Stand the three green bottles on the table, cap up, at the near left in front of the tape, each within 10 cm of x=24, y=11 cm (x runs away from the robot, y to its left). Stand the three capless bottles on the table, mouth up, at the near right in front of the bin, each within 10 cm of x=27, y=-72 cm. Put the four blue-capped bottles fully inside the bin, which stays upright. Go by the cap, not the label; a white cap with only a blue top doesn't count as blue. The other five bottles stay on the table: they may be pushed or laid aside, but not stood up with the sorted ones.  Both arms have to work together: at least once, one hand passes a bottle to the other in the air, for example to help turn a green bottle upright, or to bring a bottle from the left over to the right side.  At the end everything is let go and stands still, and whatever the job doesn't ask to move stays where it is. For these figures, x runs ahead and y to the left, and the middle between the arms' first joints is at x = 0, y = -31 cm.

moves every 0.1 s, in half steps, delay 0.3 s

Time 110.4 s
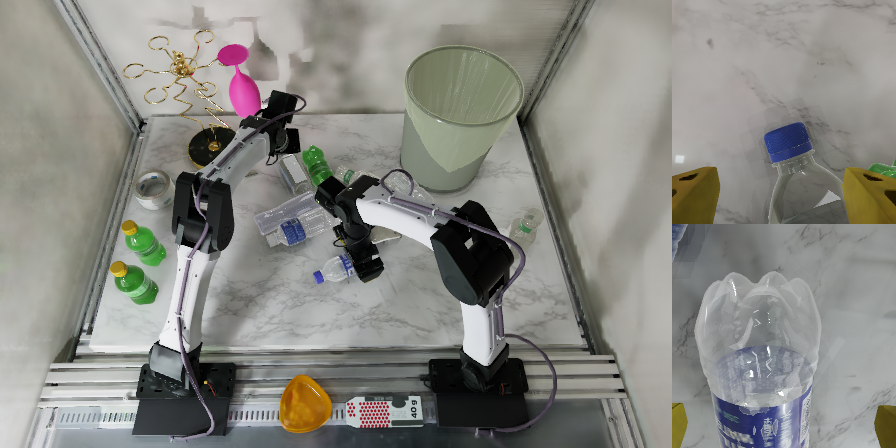C560 R512724353502600497544496410087 L461721437493581558599500511054

R491528507505502503500 L507542525
R491524507505502503500 L506542523
R493524508505502503500 L504540525
R495526507 L504540525
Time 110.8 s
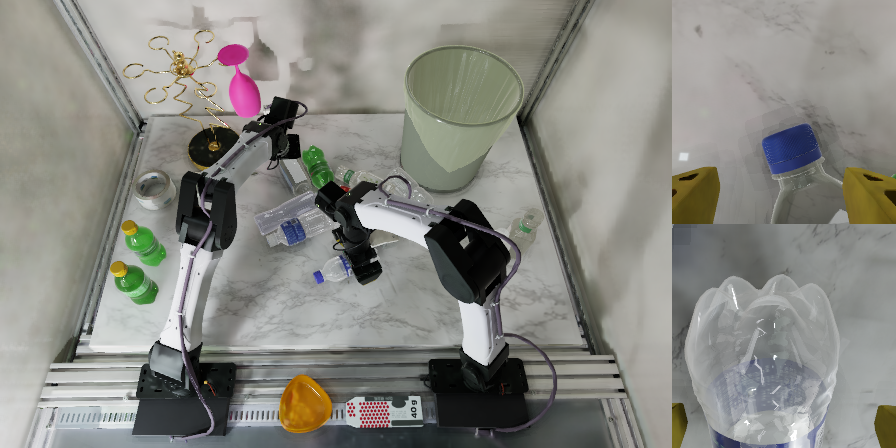C560 R511729353502600498544497410087 L461727438493582557599502510054

R494524505 L504540522
R494516505 L505536519
R494510505 L507534515
R495508504 L505534513
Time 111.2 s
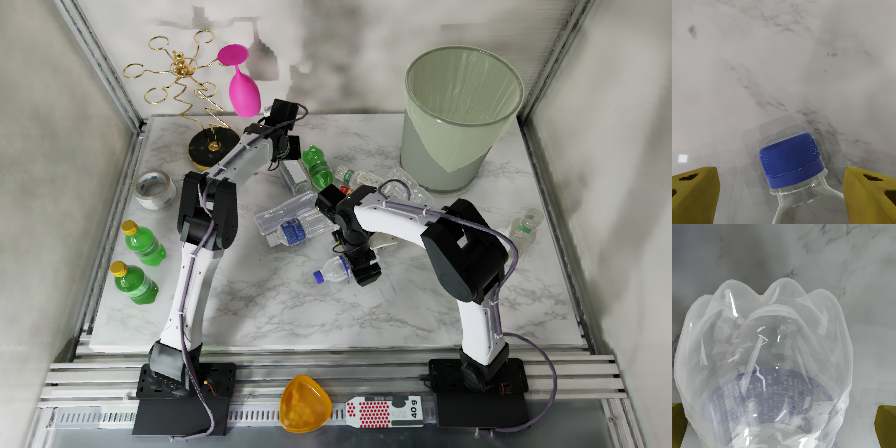C560 R511732353501600498544498410087 L461729439493582557599501510054

R495508504 L505534513
R497506502 L507532512
R497504502 L505530509
R497502502 L503524500
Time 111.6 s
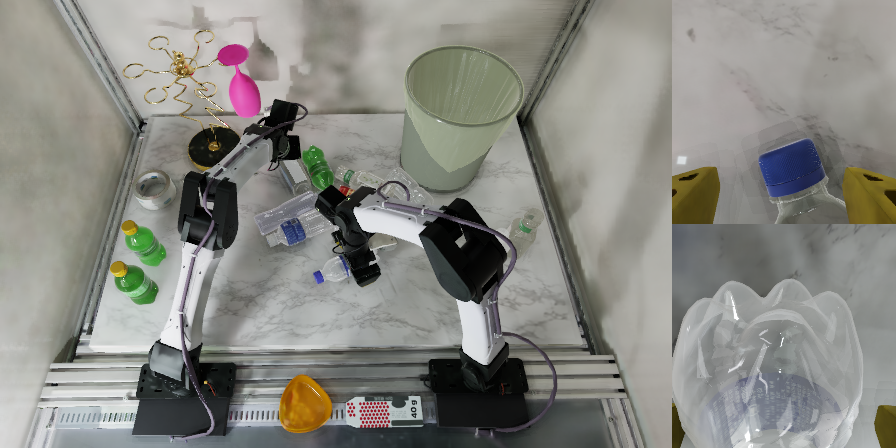C560 R511733354501600499544499410087 L461729440493581558599501510054

L501520494
L501518492
L500516490
L500516490
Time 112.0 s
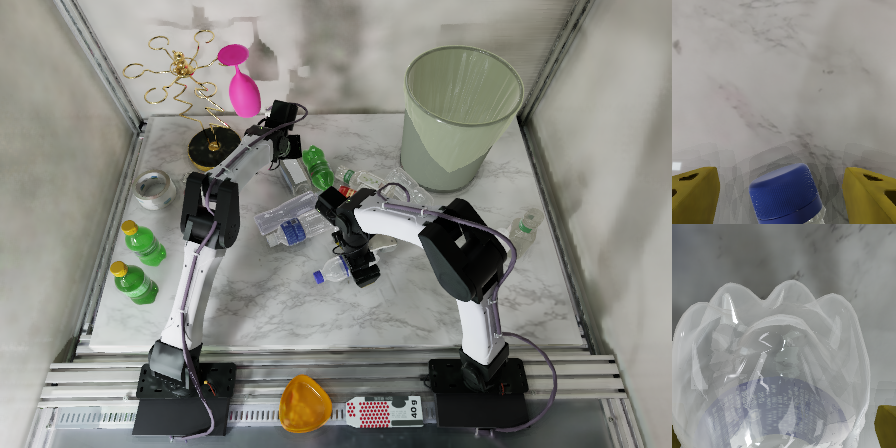C560 R510734354500600500543500410087 L461731443495580559600499509054

L500514490
L500514490
L498514491
R503500500500500500460 L500490487494496499519
R503500500500500500460 L501466482494490499519
R501500502500500500460 L507456464490480497510
R500498500500500500460 L513442455489470496500
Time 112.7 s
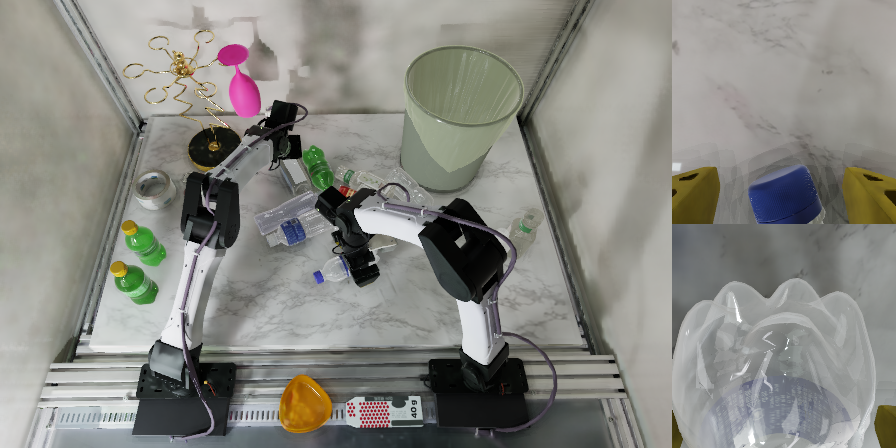C560 R510734354500600500542500409077 L461731443495580559600500509058

R500498500500500500460 L518442448491462495500
R500498500500500500460 L524444443491458495500
L517458451492462496500
L505464461494466499500
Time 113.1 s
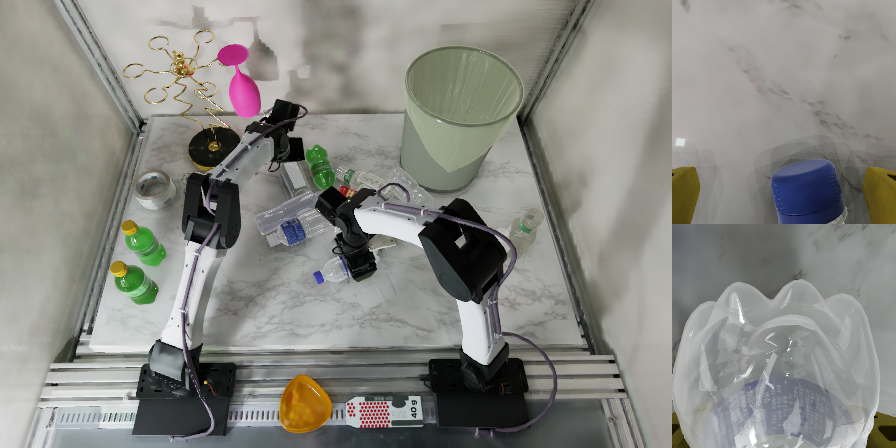C560 R510734354500600500542500409056 L461731437492586551599500515072

L494468477498472501500
L489468489504480502500
L492464499507484502500
L495460504510488503500
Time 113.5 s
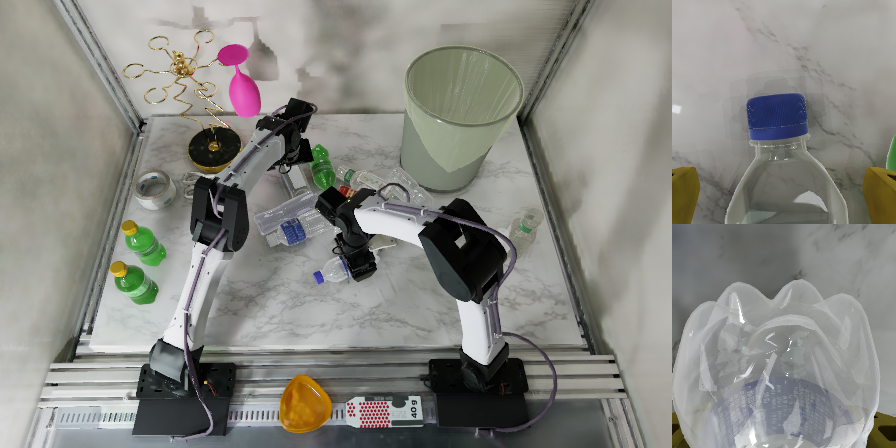C560 R510734354500600500542500409056 L466729430488590543596500528072

L495460504510490503500
L498458507511492501500
L499472511511494501500
L498486514510496500500
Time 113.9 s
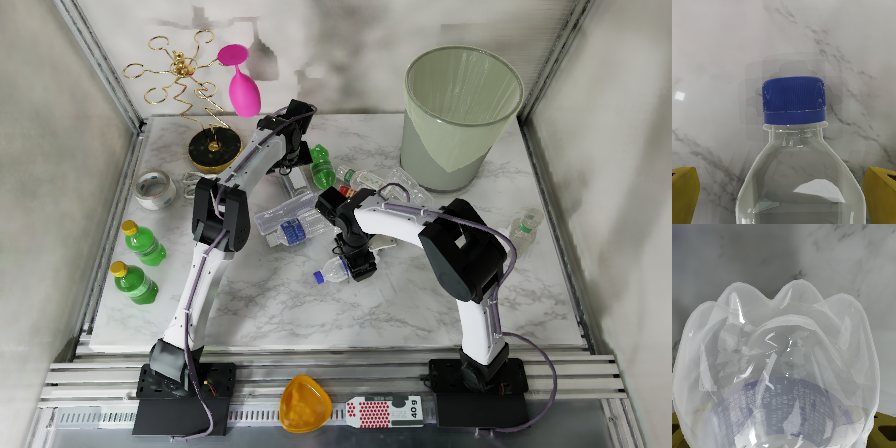C560 R510734354500600500542500409056 L465730428486591540595501532072

L500496516510498500500
L500500516509498498500
L501506517509498498500
L501510517508498497500
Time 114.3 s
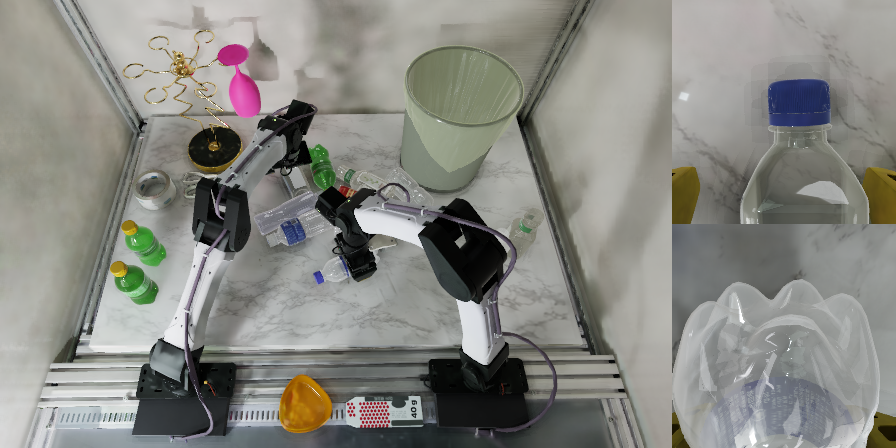C560 R510734354500600500542500409056 L464730428483590540594502534072

L499516518508500497500
L498522517506500498500
L498526517
L498520517506500498500
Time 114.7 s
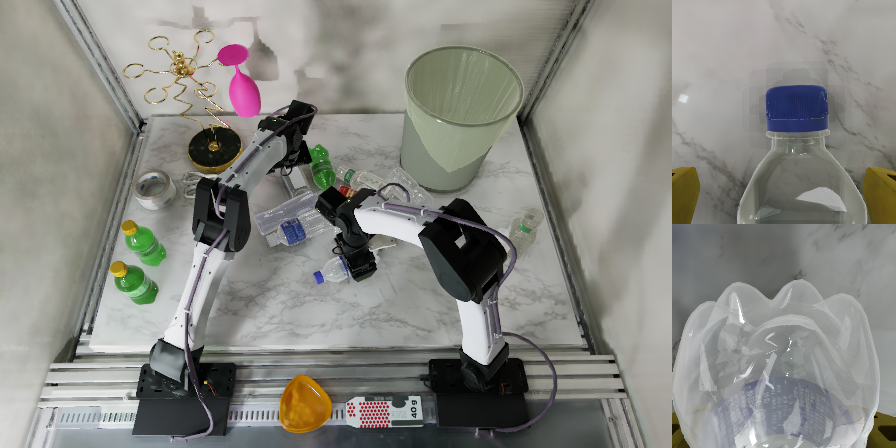C560 R510734354500600500542500409056 L464730429483589542594502535072

L498520517
L497518512
L497518512
L496518511
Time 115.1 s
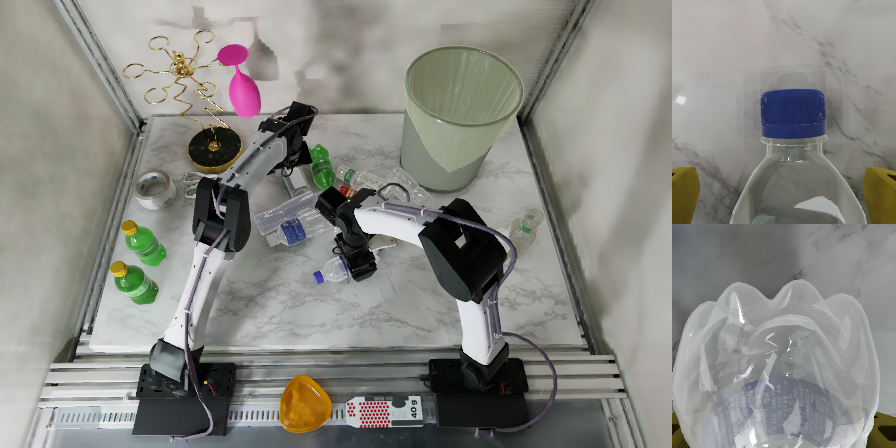C560 R510734354500600500542500409056 L464731430483589542594501535072

L496518511
L497514510
L501508507
L501504504
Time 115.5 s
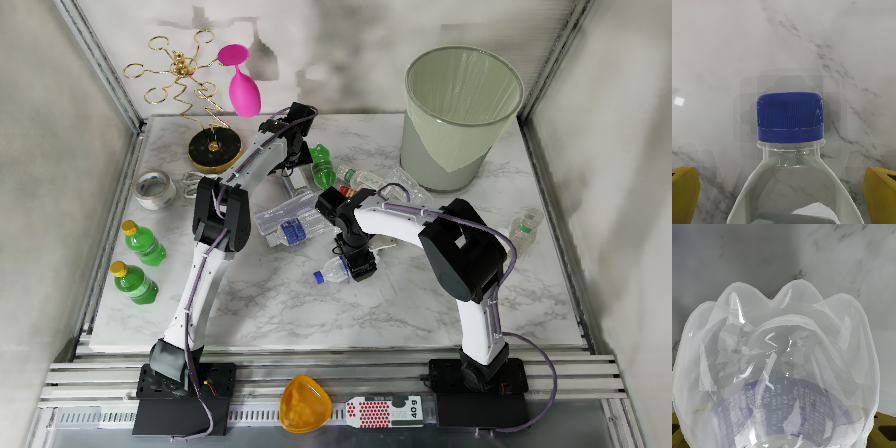C560 R510734354500600500542500409056 L464732430484589543594500535072

hold
hold
hold
hold
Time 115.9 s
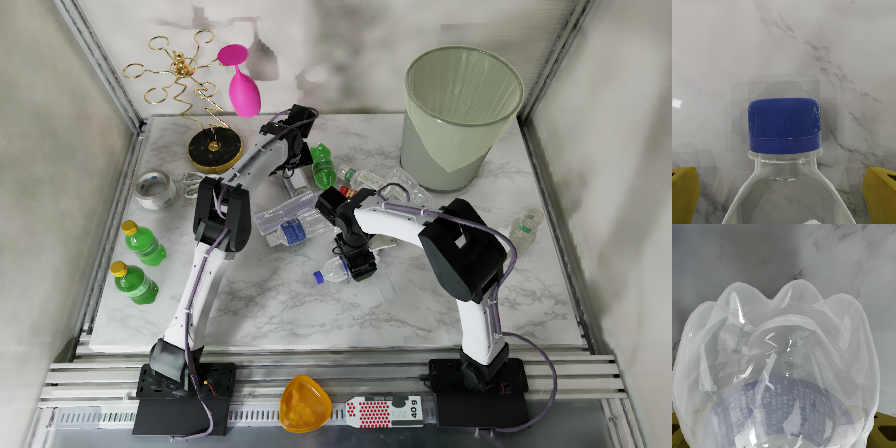C560 R510734354500600500542500409056 L465734431484588544594500535072

L501500492
L503500485
L505496481
L507476489
L506476485
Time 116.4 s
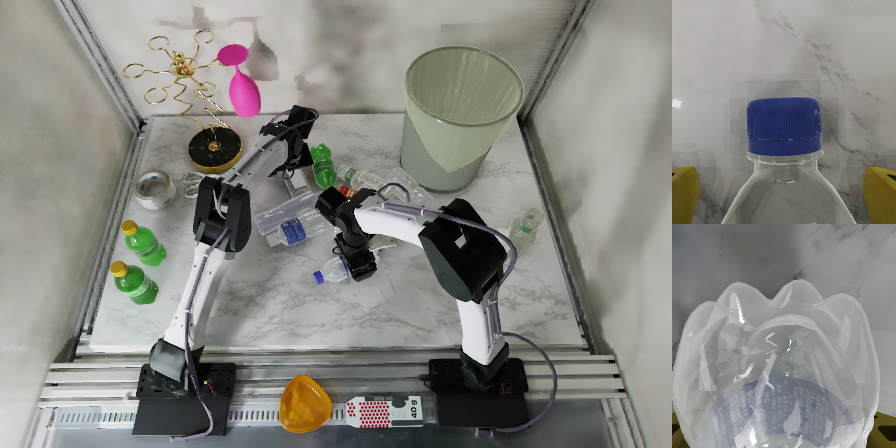C560 R510734354500600500542500409056 L464735430484589543594500535072

L508476481
L510476474
L509476475
L509476475
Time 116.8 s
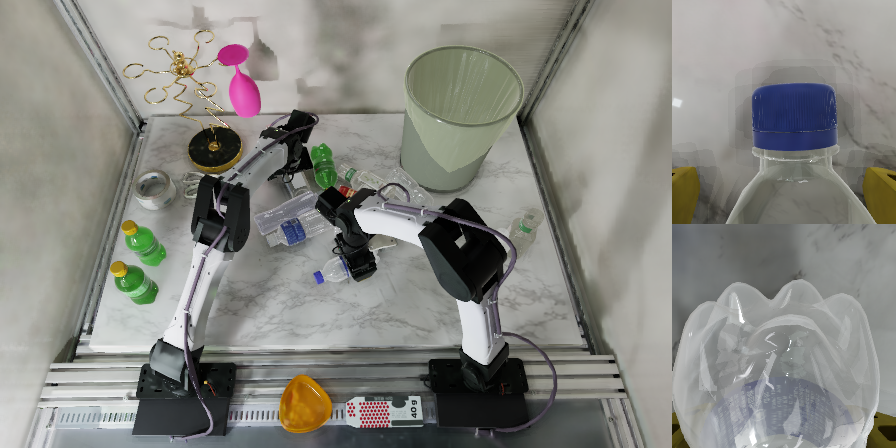C560 R510734354500600500542500409056 L464737430484588544594500535072

L508476478
L508476478
L510476480
L508476478
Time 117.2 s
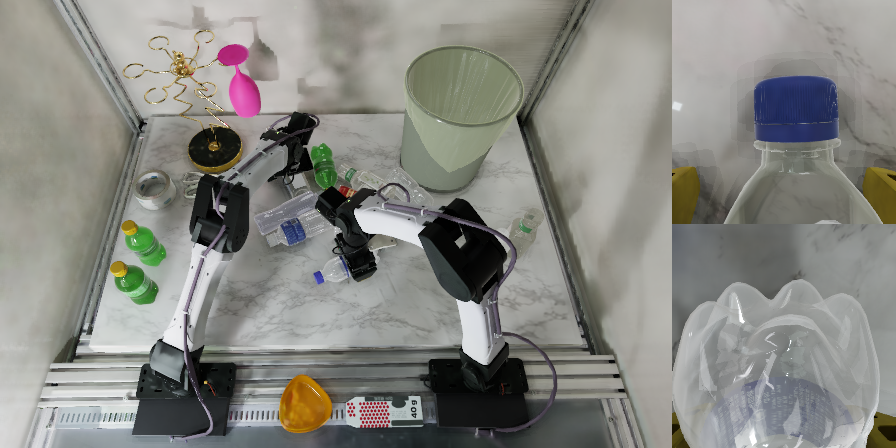C560 R510734354500600500542500409056 L464737429483587545594500535072

L508476481
L507476487
L505478493
L502480503
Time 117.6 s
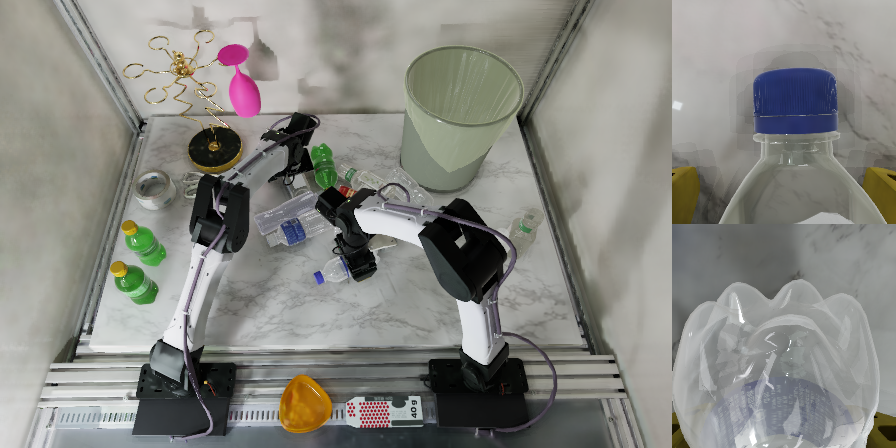C560 R510734354500600500542500409056 L465737428483588545594500535072

L502480509505498496500
L501482512505498496500
L501486512
L501490512
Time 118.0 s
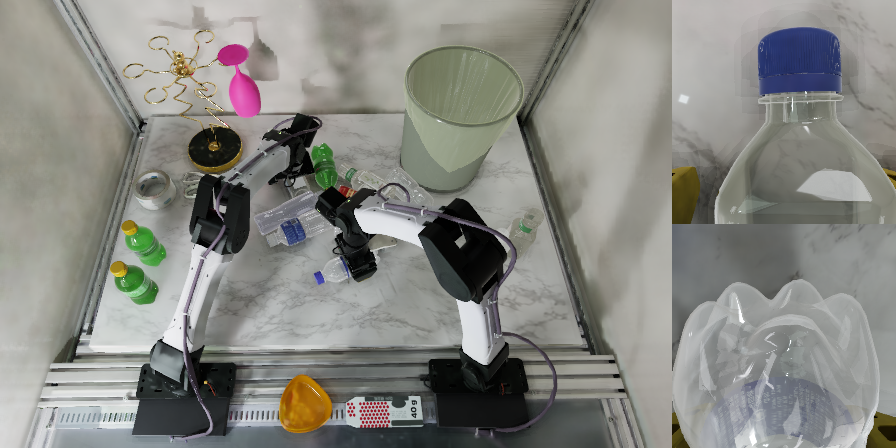C560 R510734354500600499542500409056 L465736425482589542594502535072

L501490512
L502492509
L501496507
L501498504
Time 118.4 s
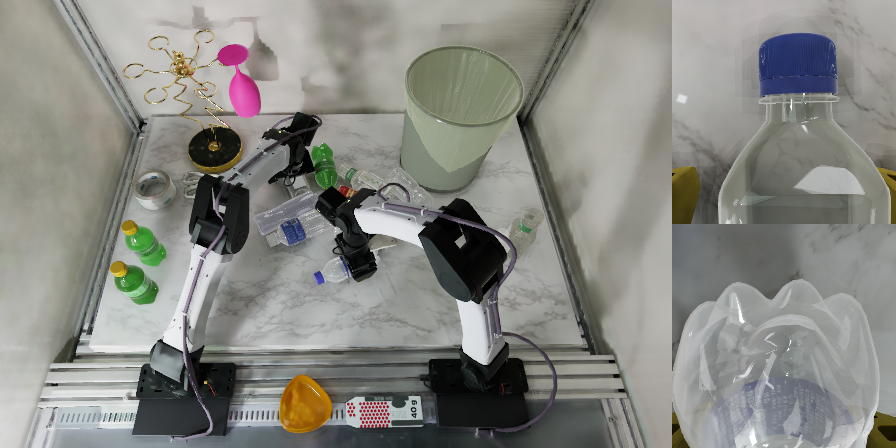C560 R510734354500600500542500409056 L465735425483589543594502535072

L501498504
hold
hold
L500504500
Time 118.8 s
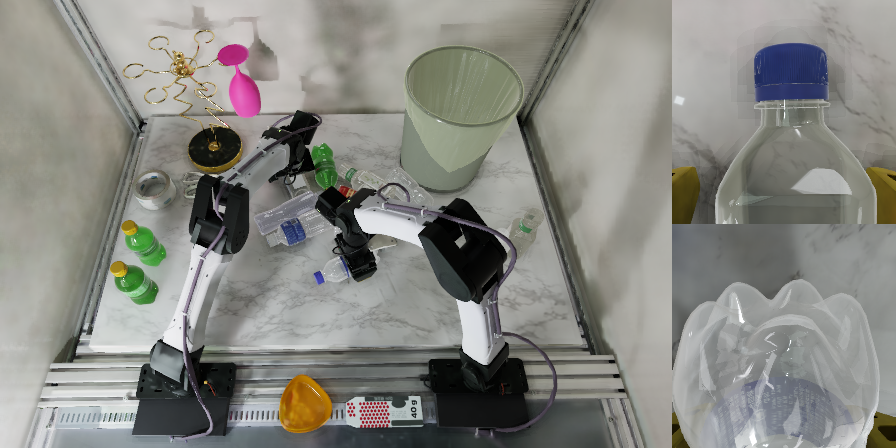C560 R510734354500600500542500409056 L466734426483589543594501535072

L500504500
L500504500
L500504500
L500504500
L500504500500500500460
L500504500500500500460
L500504500500500500460
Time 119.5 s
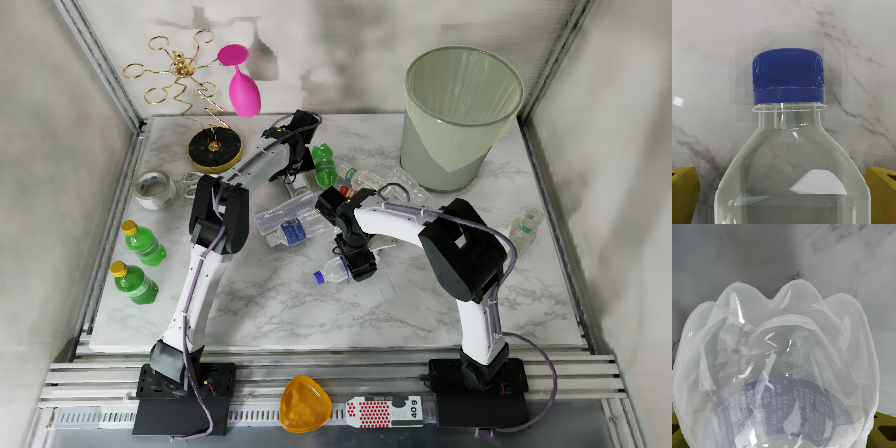C560 R510734354500600500542500409056 L466733426483588544594500535072

L500504500500500500460
L500504500500500500460
L498504501500500500460
hold
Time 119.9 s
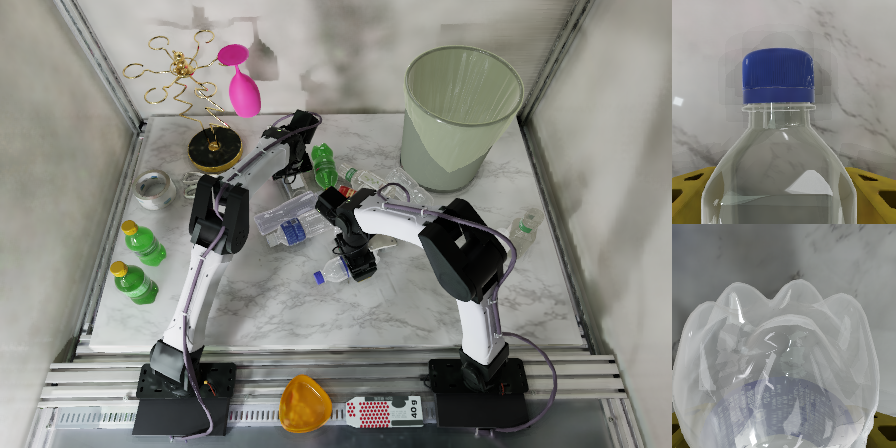C560 R510734354500600500542500409056 L466733426483588544594500535050

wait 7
L500504497
L500504497
L498504497
L498504497
L498504497
L499504496
L499504496
L498504497
L498504497
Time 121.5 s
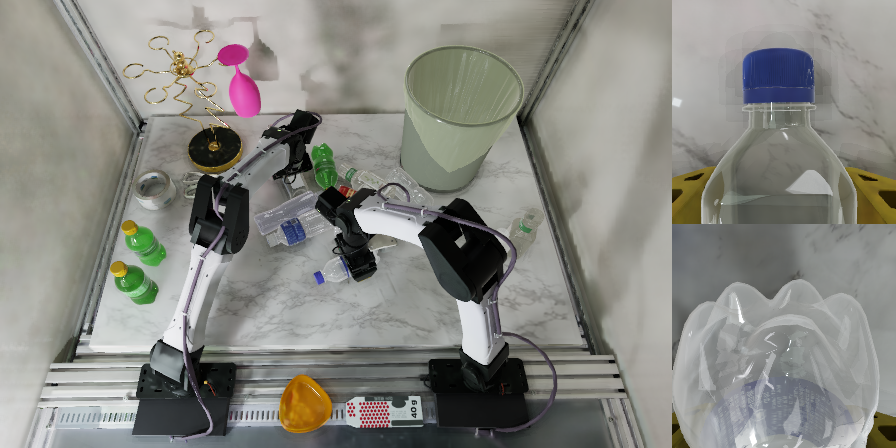C560 R510734354500600500542500409056 L466733427484588544594500535050

L498504497
L500504497
L500504497
L499504498
L498504497
L498502497
L500504497
L500504497
R500488500 L498472497
R500474500 L498442497
R500462500 L498412497
R505468493 L502418503
R513448487 L501444502
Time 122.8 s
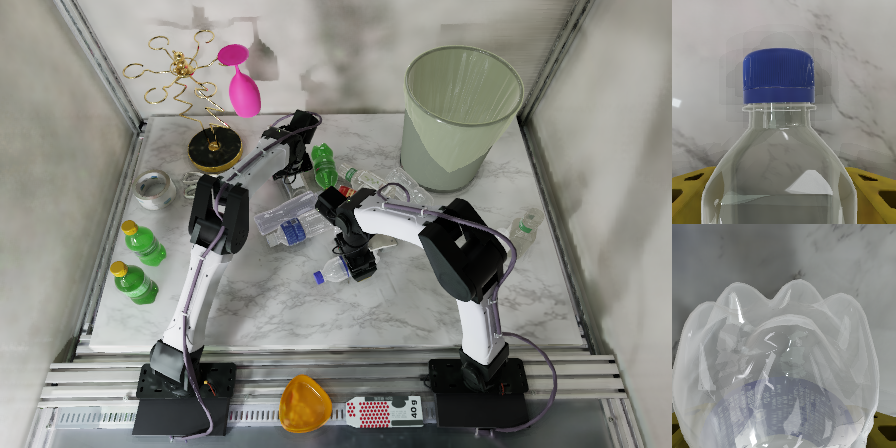C560 R510733354500600500542500409056 L466733426484588544594500535050

R518428484496498495490 L497476492
R518418484496498495490 L497486492
R527412492502492493490 L499482498
R539414495505488491490 L501482502
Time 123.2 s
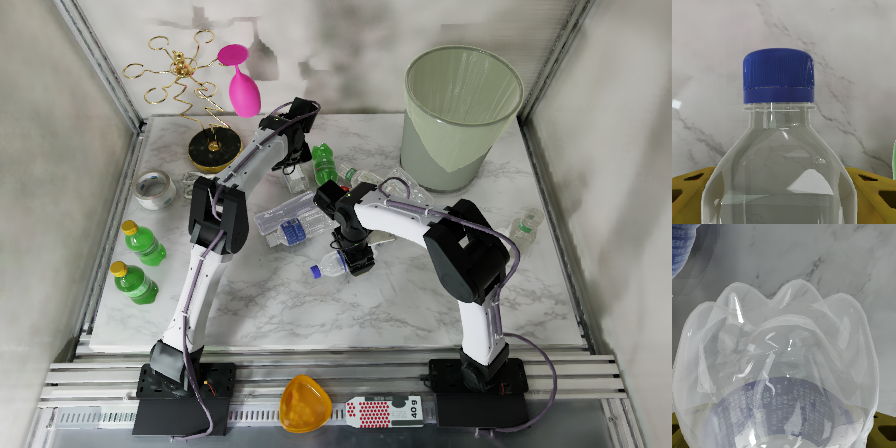C560 R508728356498600502542503409056 L466724427484588544594500535050

R547416499509484488490 L500480503
R543438497504486489490 L502480506
R549440510509484488490 L502484506
R552442520510482487490 L501490504
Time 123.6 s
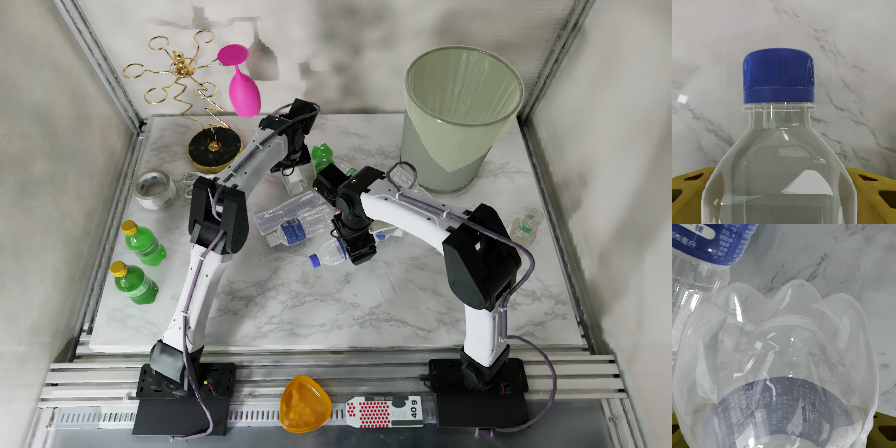C560 R509714357496600507545508411056 L465725426483589542594501535050

R556432532516478488490 L501494502
R547442524513482490490 L501496502
R555428538520476490490 L509460488497498487490
R565416551526472487490 L517424476495498474490
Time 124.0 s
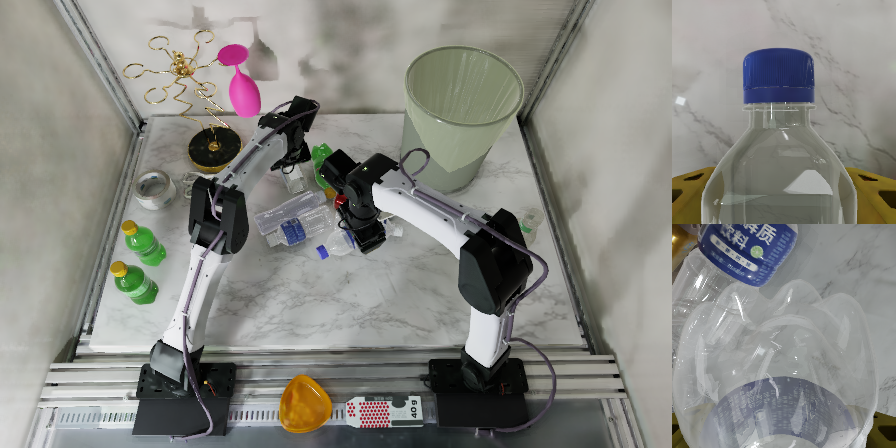C560 R513705361498599513551512415056 L466723426483589543594500535050

R576398570533466487490 L534400463491496459490
R579386578539464485490 L547386450489494450490
R569398568535466483490 L546402451489492450490
R559416556529468482490 L541430452485492456490
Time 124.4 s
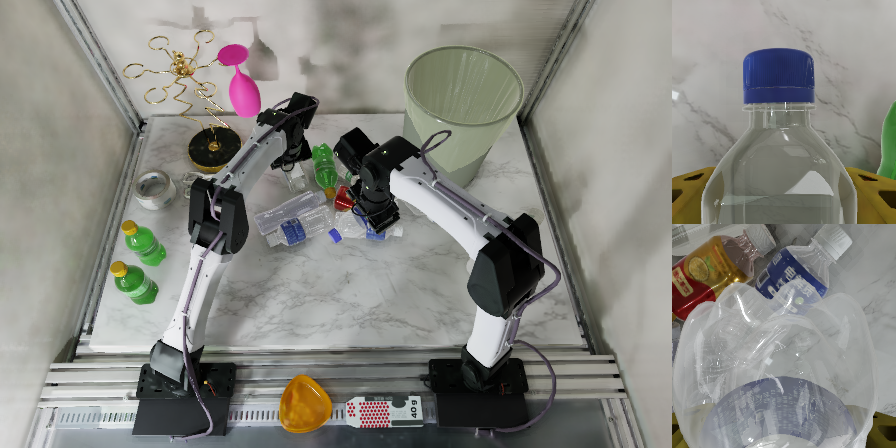C560 R519693369498597525559521422056 L468719425489590542594496535050

R550430547525470483490 L539456456484494460490
R539452533517476486490 L529478469485496468490
R537446534520478487490 L531478471487496470490
R536436540524480489490 L533468474488496469490
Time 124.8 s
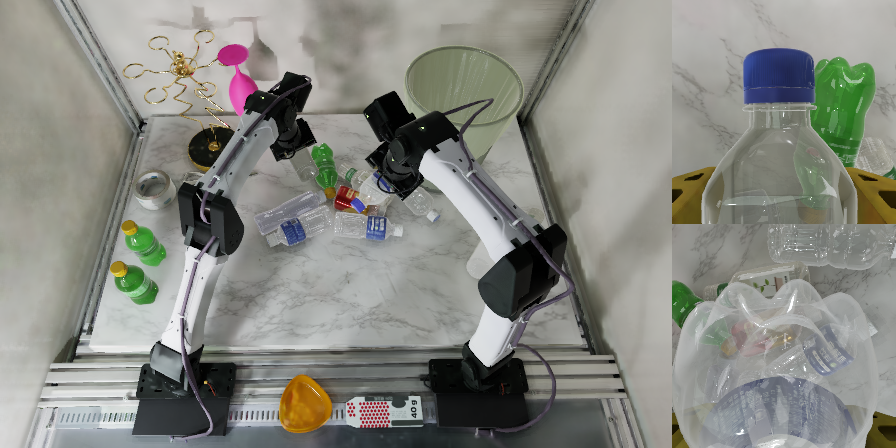C560 R529678381497591542569532435056 L475704419508592539590476537050

R542422551528480491490 L536458474489494463490
R535432544525484493490 L531458481492496468490
R534434547527482492490 L532458483491496466490
R531434549528480491490 L534460481490496465490
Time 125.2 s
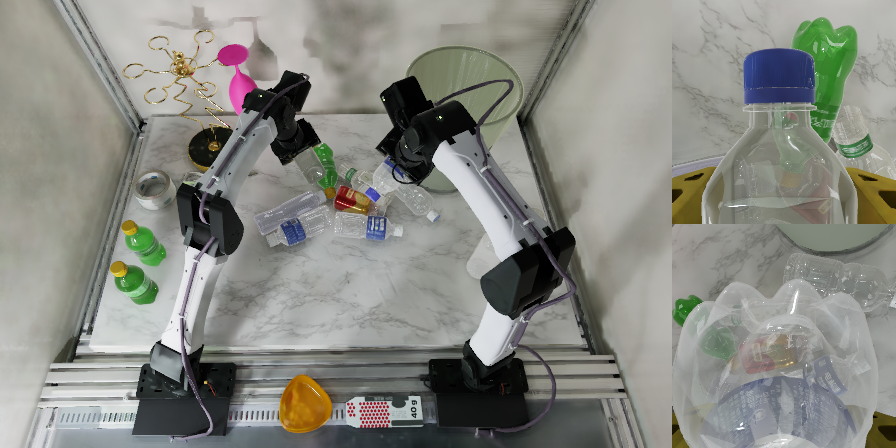C560 R534671386498588548576533444056 L480703415519593532586468541050

R535422561531480491490 L538460480488496461490
R524434553528484496490 L529466485491496469490
R520440558528482496490 L532464485491498469490
R518454562525480493490 L534460486490498467490
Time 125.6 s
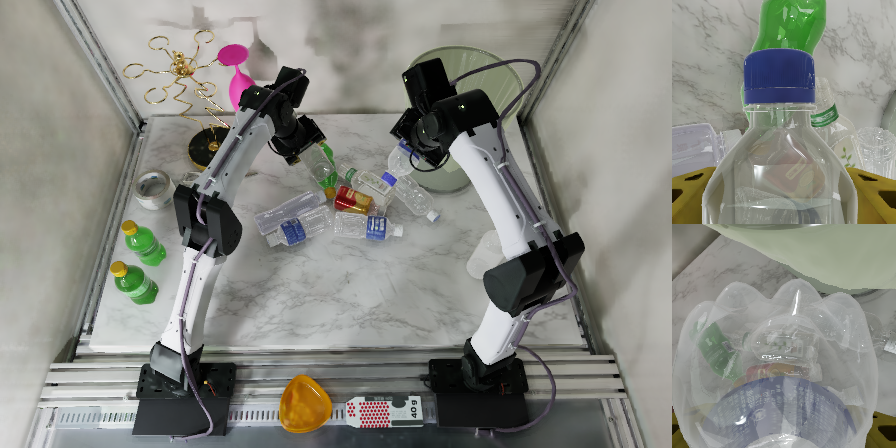C560 R541662391498583556581534452056 L485699413531591529580459544050

R527442573528480493490 L539458485489498463490
R516450569526482495490 L531462488491498469490
R515458574525482493490 L536466487490498467490
R515464577525480493490 L539462488489498463490
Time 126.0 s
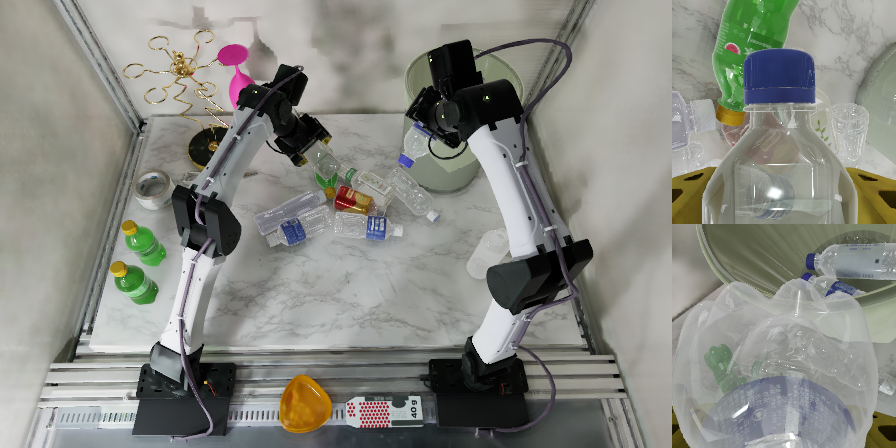C560 R548652396498576565584536460056 L489696410542587524574451547050

R524456586527480492490 L544458488488498459490
R530448591529480492490 L555450490487500451490
R530444591531478491490 L564444491485500446490
R529448592533478490490 L569440491482502441490
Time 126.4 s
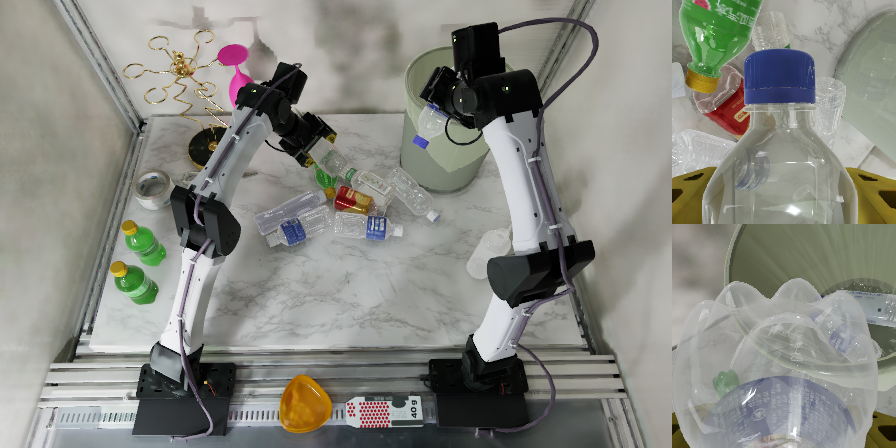C560 R554645403498569572588536468056 L494693407552583519566446552050

R529454592531478488490 L574436490482504438490
R529470599530476487490 L575430489481506436490
R530482603529476485490 L577430488479508438490
R525512603519476482490 L577422488478510436490
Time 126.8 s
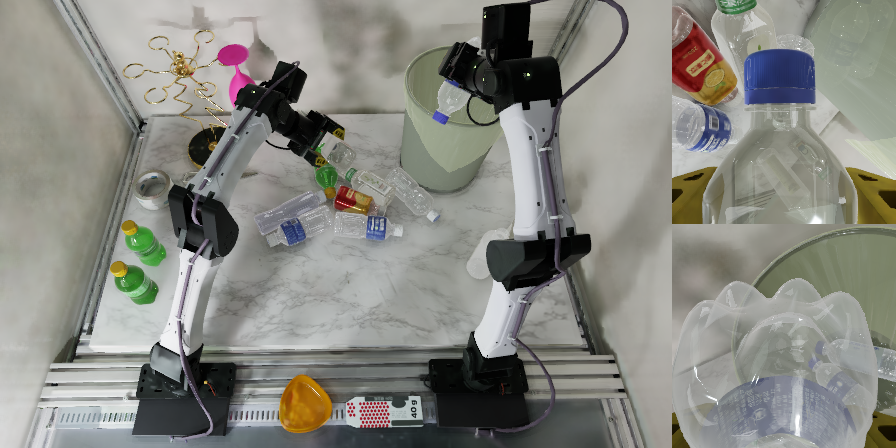C560 R562636412498560580591535476056 L502687405568572513554439558050

R518532600515476480490 L577418488478512436490
R508550591508478481490 L571424487479516440490
R503564582504478482490 L572424484478518443490
R501576578500480484490 L557440486487518457490
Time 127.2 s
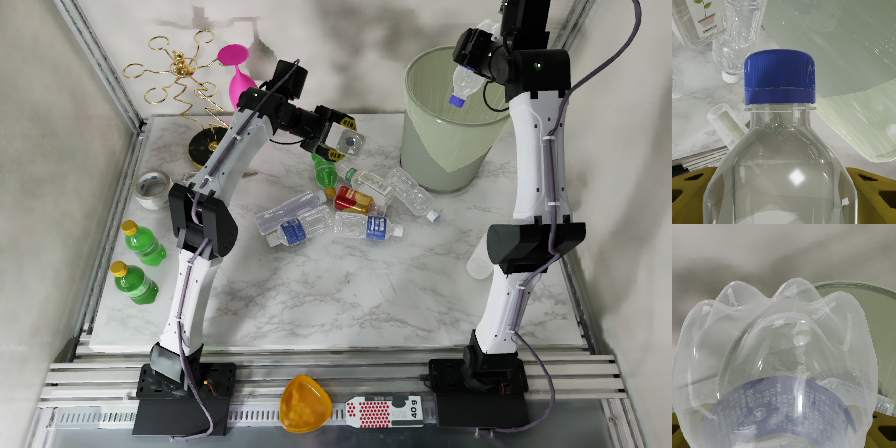C560 R569636423498554584594530484056 L510680405584554506537435567050

R501592578496482485490 L540466486492516471490
R501602576492484486490 L525490490496512482490
R500606574489484486490 L518500496497510487490
R502608570489486486490 L518506496500508490490
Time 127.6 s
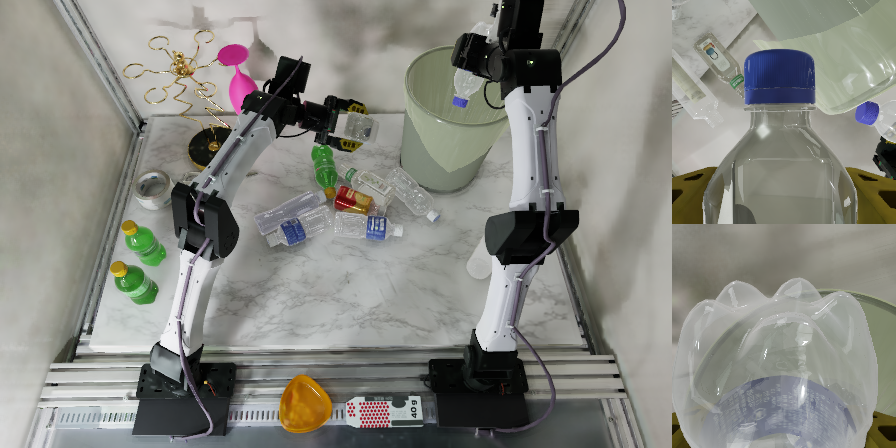C560 R571643429497556583597521489056 L518670404594535499524435572050

R503604566490486487490 L515510496500508490490
R504594560492488486490 L513512497499506493490
R503590559493488488490 L510506497502506496490
R504594558491488489490 L507496499505504496490
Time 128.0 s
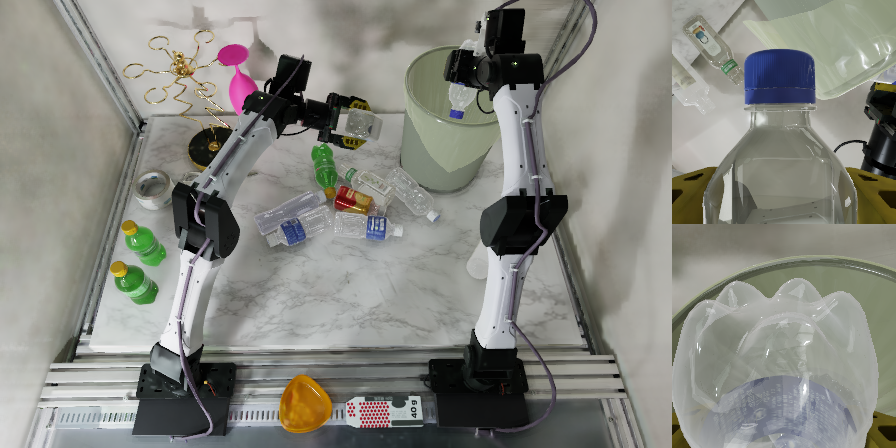C560 R571659436497564576599513493056 L519668403595530497523435572050

R506598553490490487490 L504498499
R506602546487490487490 L501500504
R507608538485492487490 L501502504
R507612528481492489490 L500504503
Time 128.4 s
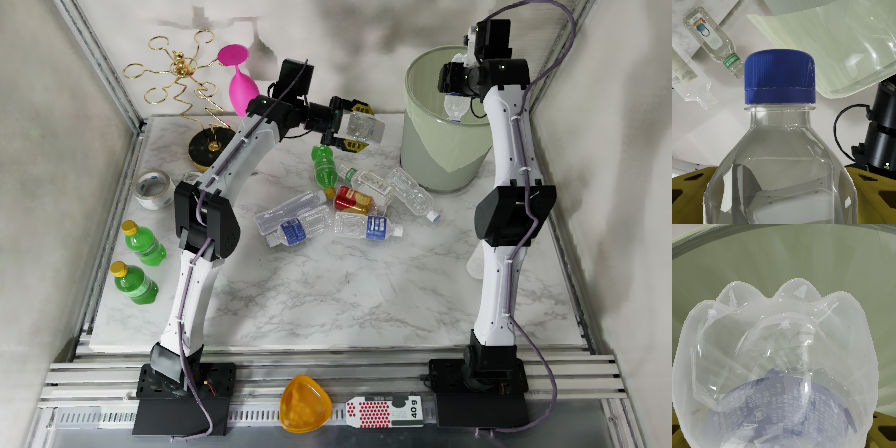C560 R571671441497570572600508496056 L520670402596528494523435572050

R506616521480494490490 L500504503
R502590516485494494490 L500506503
R501584512488496494490 L500506503
R501582507488496494490 L500506503
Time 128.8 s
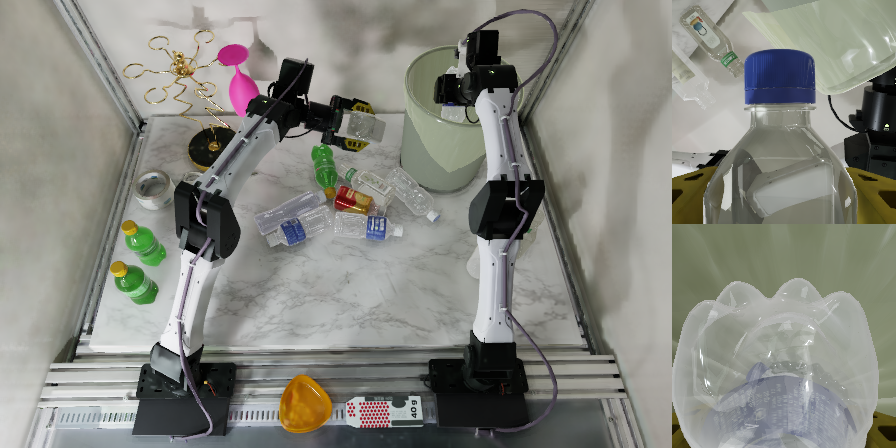C560 R572684445499575566600503499056 L520669402596527494523434571050

R501586507486496495490 L500508503
R500568510492496496490 L498508501
R498560514493496498490 L498508501
R498568514493496498490 L497504500
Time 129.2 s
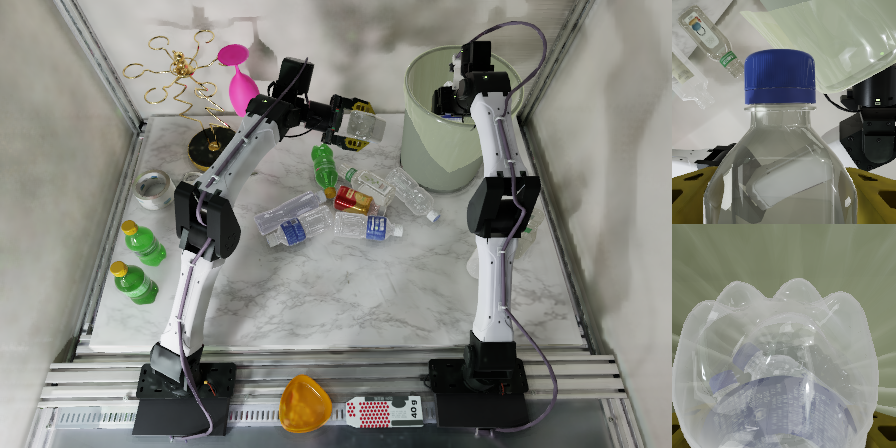C560 R572694444500581559600500499056 L520669403596527495523433571050

R498568514492496499490 L497504500
R497572512492496499490 L497504500
R497574512492496499490 L497504500
R496572511490496500490 L497504500
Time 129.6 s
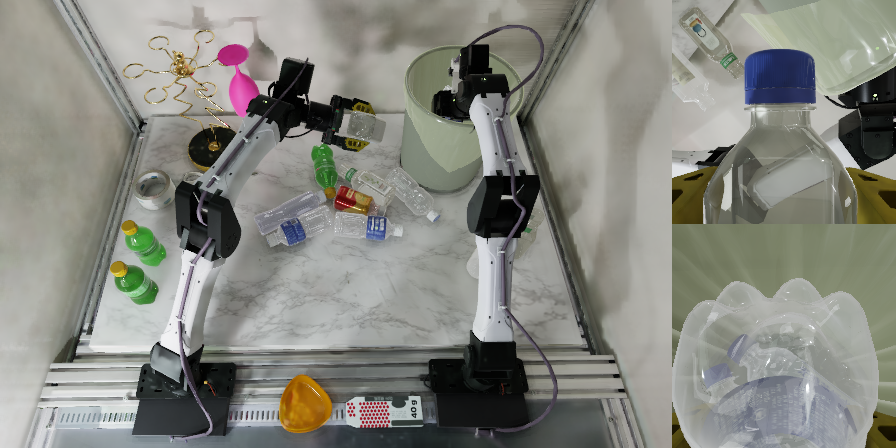C560 R573696443501582558600500499056 L521669403596527495523433571050

R497572512492496499490 L497504500
R497566512492496499490 L498504501
R497558512494496499490
R497552512494496499490
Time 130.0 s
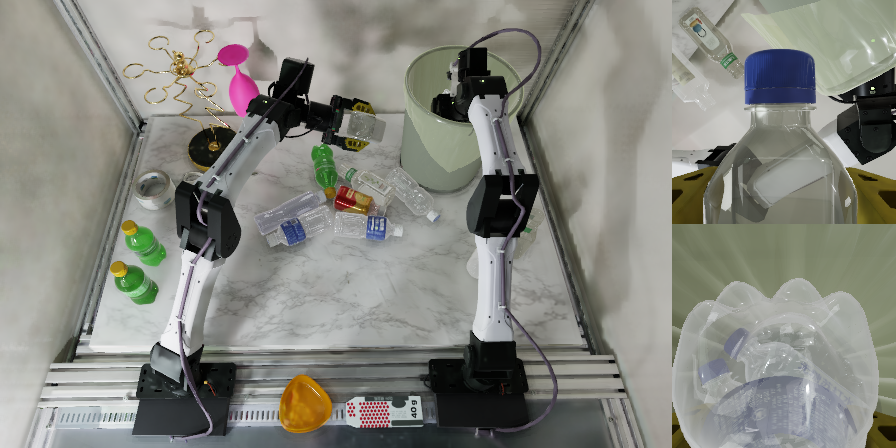C560 R573699443501583556600499500056 L521669403596527494523433571050

R497550512
R497548512
R497546512
R497536512
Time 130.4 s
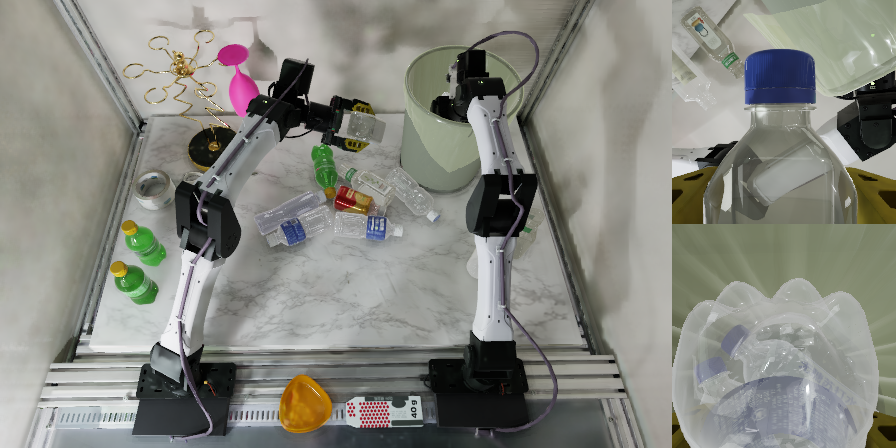C560 R573701443501584554600499500056 L520669403596528494523434571050

R496516511
R496496511506498501490
R499484511508498501490
R499486508507500502490
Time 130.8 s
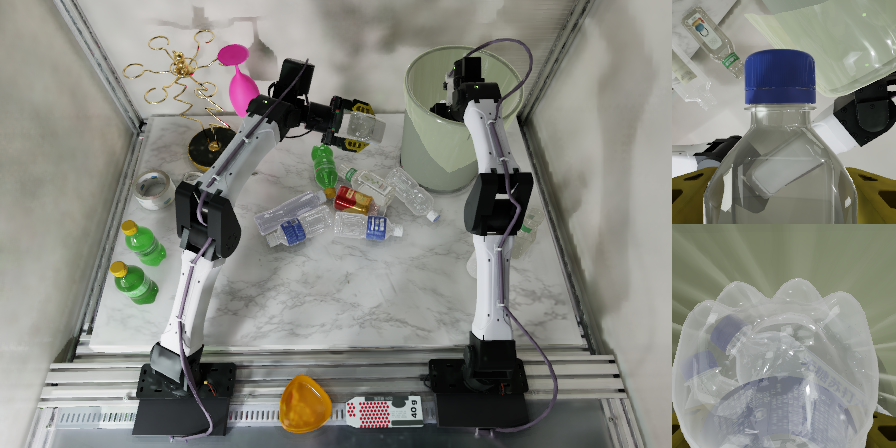C560 R573708443501586550600499501056 L520670403596528494523434572050

R497490502
R496494498
R498496494
R499496493
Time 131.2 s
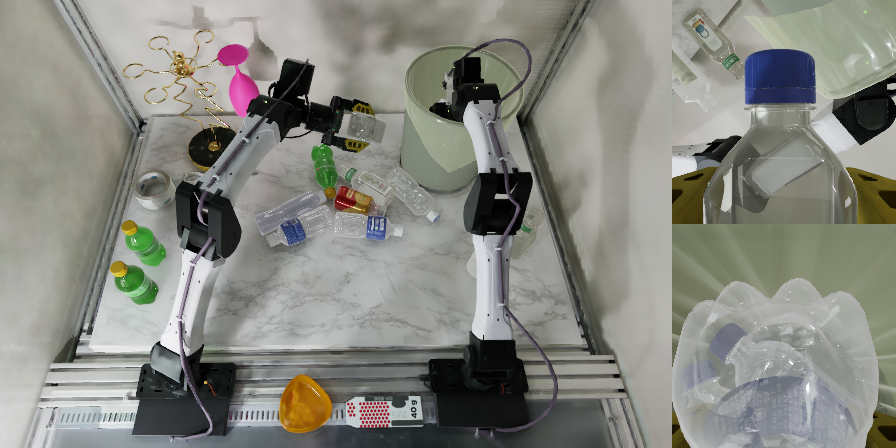C560 R573708445501585553600498501056 L520670403596528494523434572050

R499494493
R498482497
R498482497
R498482497
